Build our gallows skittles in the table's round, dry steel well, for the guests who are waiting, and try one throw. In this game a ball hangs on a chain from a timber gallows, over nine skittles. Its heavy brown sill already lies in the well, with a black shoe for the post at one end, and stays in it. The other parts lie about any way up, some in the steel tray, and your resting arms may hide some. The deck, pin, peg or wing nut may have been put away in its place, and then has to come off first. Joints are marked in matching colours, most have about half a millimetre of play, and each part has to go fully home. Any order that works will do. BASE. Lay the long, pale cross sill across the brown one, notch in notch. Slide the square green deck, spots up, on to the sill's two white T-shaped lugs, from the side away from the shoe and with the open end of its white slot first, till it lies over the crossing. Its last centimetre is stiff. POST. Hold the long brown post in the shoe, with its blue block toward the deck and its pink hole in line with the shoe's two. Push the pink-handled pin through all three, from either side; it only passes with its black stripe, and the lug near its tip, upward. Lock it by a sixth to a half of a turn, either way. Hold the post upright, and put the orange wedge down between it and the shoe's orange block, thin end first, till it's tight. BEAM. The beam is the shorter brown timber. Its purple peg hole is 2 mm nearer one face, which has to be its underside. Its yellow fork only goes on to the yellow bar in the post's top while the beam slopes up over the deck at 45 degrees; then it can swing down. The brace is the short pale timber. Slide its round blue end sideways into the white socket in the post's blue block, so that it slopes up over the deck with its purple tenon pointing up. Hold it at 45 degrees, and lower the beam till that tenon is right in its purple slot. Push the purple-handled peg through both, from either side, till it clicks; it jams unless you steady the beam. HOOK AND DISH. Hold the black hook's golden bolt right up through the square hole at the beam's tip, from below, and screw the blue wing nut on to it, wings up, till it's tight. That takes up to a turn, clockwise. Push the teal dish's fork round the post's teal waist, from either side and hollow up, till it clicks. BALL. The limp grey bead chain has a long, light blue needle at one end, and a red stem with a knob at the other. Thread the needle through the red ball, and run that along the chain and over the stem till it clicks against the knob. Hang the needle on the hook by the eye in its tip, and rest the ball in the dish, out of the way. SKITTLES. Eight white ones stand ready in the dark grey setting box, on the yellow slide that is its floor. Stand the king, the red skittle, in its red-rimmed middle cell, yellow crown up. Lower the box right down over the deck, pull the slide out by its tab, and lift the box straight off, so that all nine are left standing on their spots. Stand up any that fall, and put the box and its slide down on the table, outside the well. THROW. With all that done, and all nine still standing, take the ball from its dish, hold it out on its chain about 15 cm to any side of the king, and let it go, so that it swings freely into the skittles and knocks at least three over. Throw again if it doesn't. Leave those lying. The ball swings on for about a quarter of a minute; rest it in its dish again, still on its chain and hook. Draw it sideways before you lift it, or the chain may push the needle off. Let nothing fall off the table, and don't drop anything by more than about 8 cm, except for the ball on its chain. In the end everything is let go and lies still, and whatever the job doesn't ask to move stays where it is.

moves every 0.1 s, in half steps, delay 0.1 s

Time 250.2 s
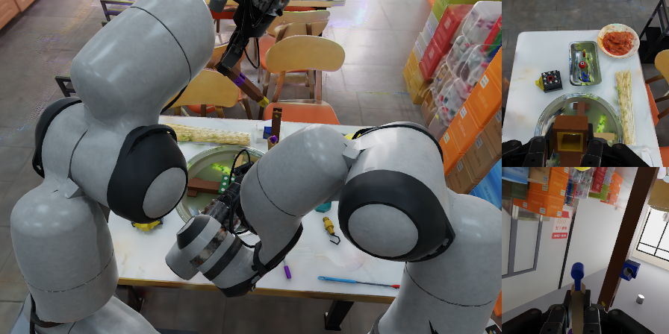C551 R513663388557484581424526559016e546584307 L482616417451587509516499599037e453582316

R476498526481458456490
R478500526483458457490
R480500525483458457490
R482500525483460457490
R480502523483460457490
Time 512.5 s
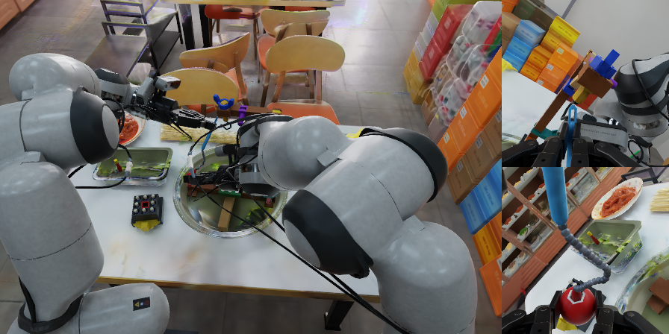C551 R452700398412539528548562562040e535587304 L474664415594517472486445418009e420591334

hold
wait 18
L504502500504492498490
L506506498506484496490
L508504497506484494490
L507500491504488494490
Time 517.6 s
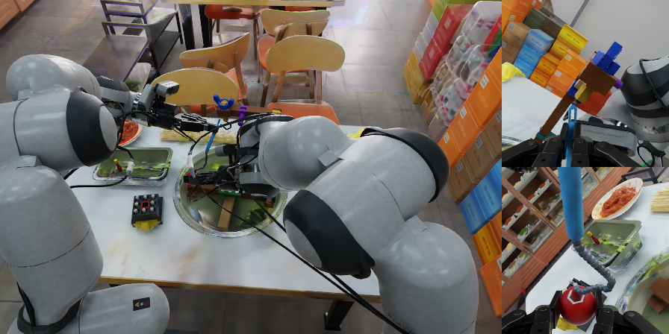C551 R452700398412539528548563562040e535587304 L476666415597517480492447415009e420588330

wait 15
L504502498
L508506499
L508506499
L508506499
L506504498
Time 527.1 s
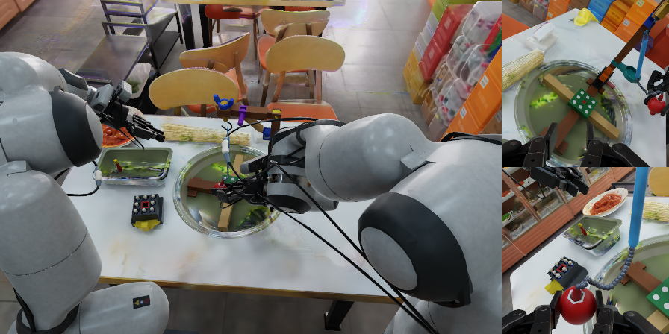C551 R478695385420546538557541571040e556575292 L426686426574567504536465414037e417585325

R581472488513494493490 L403536506497488538500
R581474494513494493490 L403536504497488538500
R579476496513494493490 L406536503497488538500
R576480500513494493490 L406534503497488538500
R574482502513494493490 L404534502497486538500
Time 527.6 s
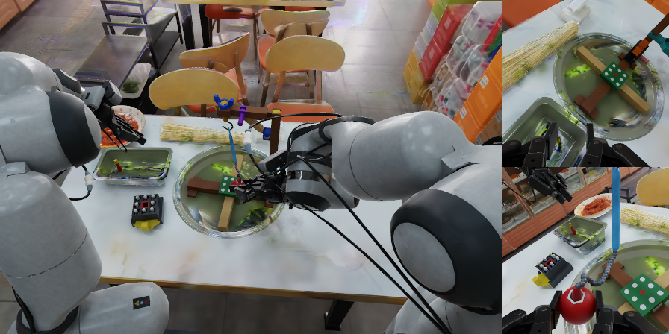C551 R490694387422548541559533573040e562573289 L410692429559580511548476416037e417584324

R572484506513494493490 L406534503495486536500
R571488510515494491490 L405534505495486536500
R569490511515494491490 L405534505497486536500
R567492513515494489490 L405536507497488536500
R563502513517494489490 L409538507497488536500
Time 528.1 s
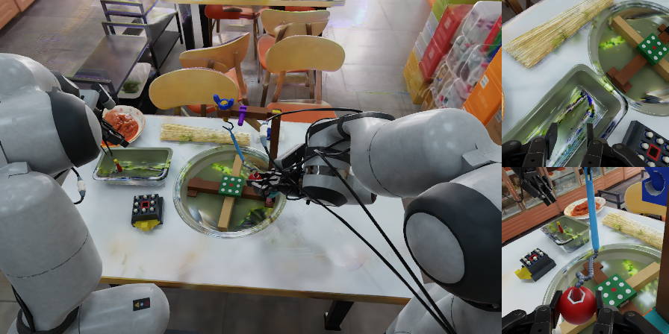C551 R502694393426549545561522576040e566573289 L393697432539591517559490420037e417584324

R555508514517494487490 L417538506495488534500
R547512512517494489490 L427538506496488530500
R539516511513494489490 L437538507496490526500
R528518506509494493490 L454532504494492520500
R518516501504496496490 L466536503493496513500
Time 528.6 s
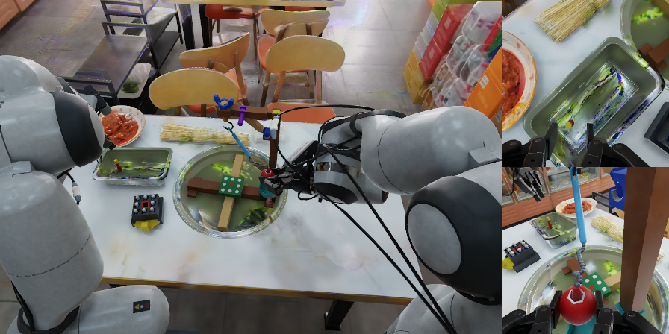C551 R510695396429550549561510578040e567573290 L381701433522595522565502424037e418585325

R510512499 L476536502491498507500
R506506498 L480538502492498505500
R506504498 L480538504494498506500
R504502500 L481538507494498506500
R504502498 L481536507494498506500
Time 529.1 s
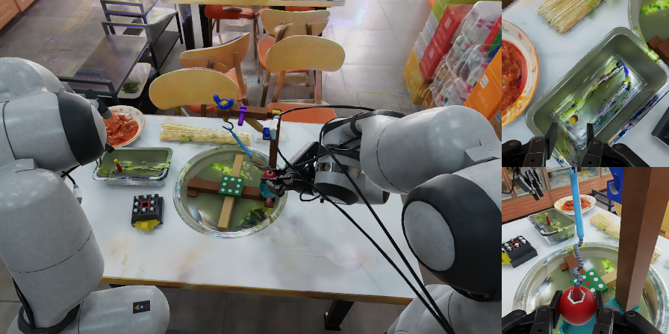C551 R511696397429550549561509579040e566573290 L380705433520596521566502425037e418586327

R504504498 L485536507494500504500
R502502496 L485530509496500504500
R500502496 L487524509
R500500496 L489518509
R500500496 L491514509
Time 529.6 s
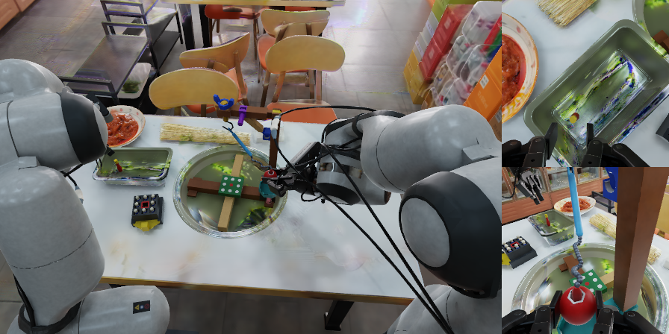C551 R512696397429550549561509579040e566573291 L379708433519596520566503425037e417587328

R500500496 L491514509
L491514509
L491512509
L491510509
L494506506
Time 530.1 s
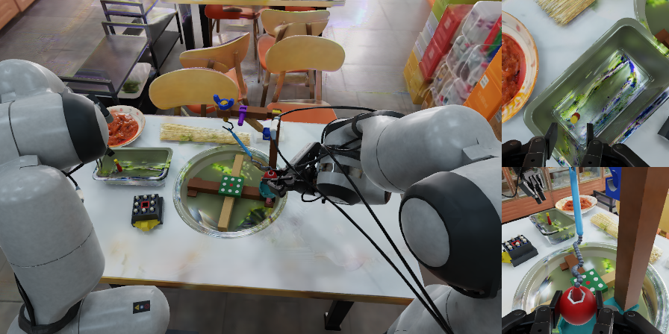C551 R512696396428550549560509580040e566573291 L378710434519596520566502425037e417588329

L496502502
L498498498
L498496494
L500496494
L501496492
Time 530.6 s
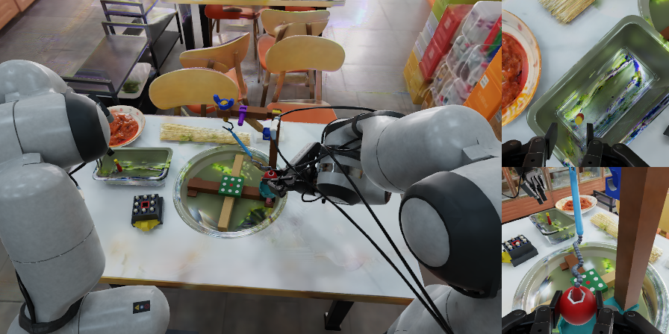C551 R512696396428550549560509580040e566573291 L377710435518596519565503424037e417589331

L502496494
L504496496
L504496496
L502496498
L502496498
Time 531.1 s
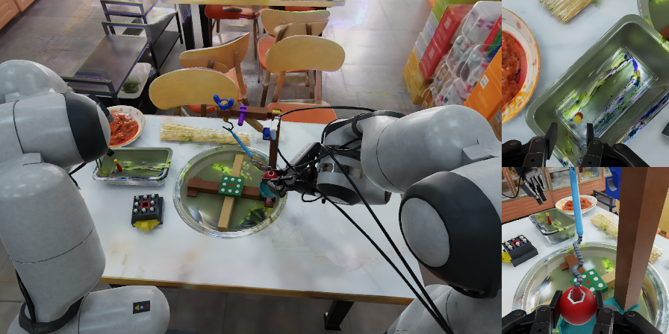C551 R512696396428550549560509580040e566573291 L378710434518596519566502425037e417589331

L500496496
L500496498
L502496498
L502496498
hold
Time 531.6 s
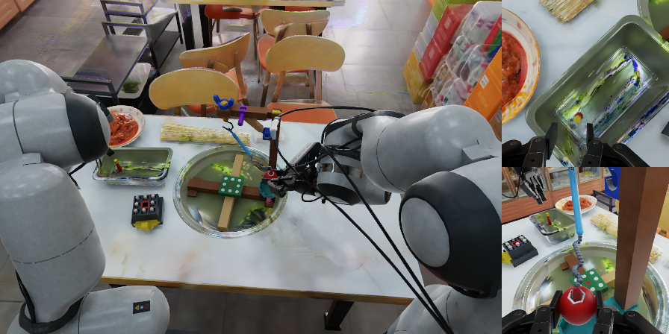C551 R512696396428550549560509579040e566573291 L377710434519596519566502425037e417589331

hold
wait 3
R500508500
R500518500
R500518500
R502528502
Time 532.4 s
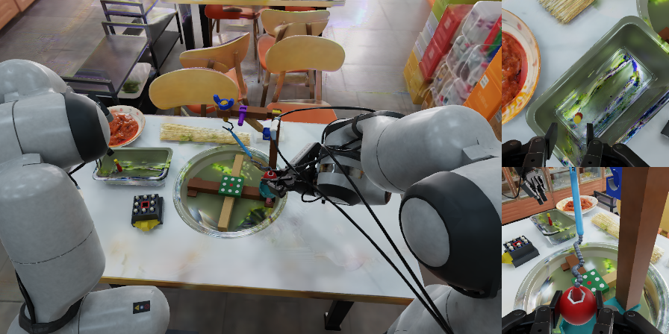C551 R511696396428550548560510580040e566574291 L378710434519596519566502425037e417589330

R504532506
R503536508
R503542512
R503544514
R505544514502502494490
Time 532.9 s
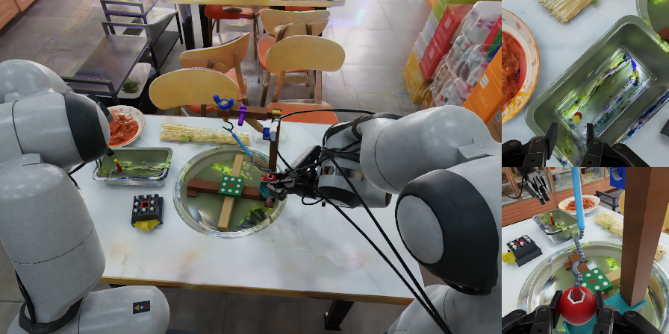C551 R511699394427549547559512580040e565574292 L378710434519596519566502425037e417588330

R505542518504502494490
R504534520506504494490
R504528522506504494490
R506522523506504494490
R504520522506504494490
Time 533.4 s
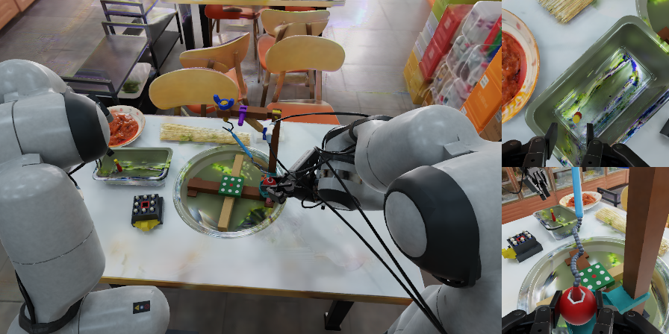C551 R511701394427550546558512580040e563575294 L378710434519596519566502425037e417588330

R504518522506504494490
R504518522506504494490
R502518520504504496490
R501516518
R499510512
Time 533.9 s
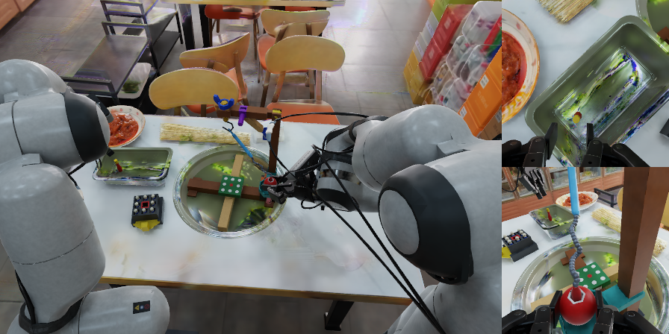C551 R512704396428550549560509579040e561575296 L378710434519596519566502425037e417588330

R498506506
hold
R496496498
R496494496
R496494496
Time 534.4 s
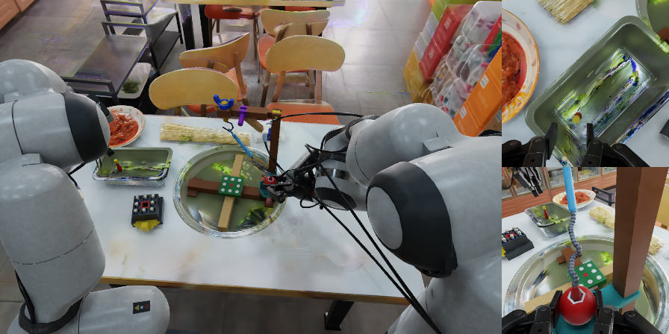C551 R512704397429550549560509579040e559576297 L378710434519596519566502425037e417588330

R496494496
R498494496
R498494496
R500494496
R500494496
R500494496
R500494496
R500496496
R502496496
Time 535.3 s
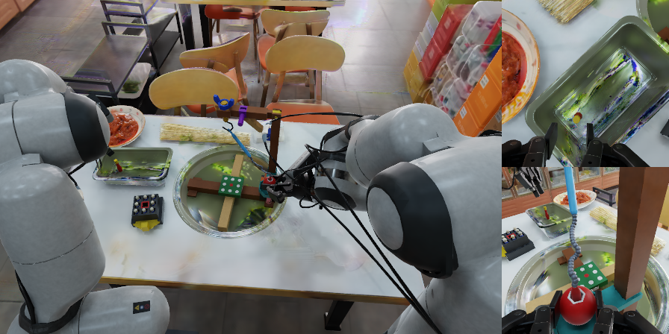C551 R511704397428550549560509579040e559576297 L378710434519596519566502425037e417588330

R502498496
R502500494
R502502494
R502502494
R500502496
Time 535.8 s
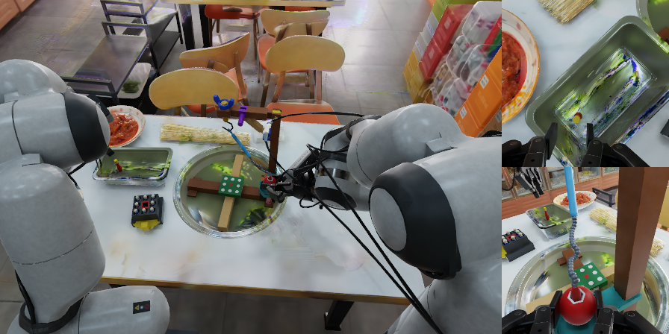C551 R512704397428550549560509579040e560576296 L378710434519596519566502425037e417588330

hold
hold
hold
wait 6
R500500502500498500514 L502522500498498498500
R500500502500500500513 L504544500496496498500
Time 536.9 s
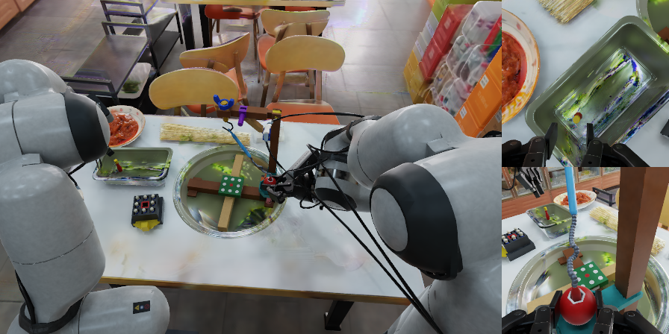C551 R512704396428550549560509579040e560576296 L378710434519596519566502425037e417589331

R506488496500500500513 L506564502
R511480493500500500508 L505574508
R515478491 L503570514
R517474485 L503562516
R520474481 L503550518
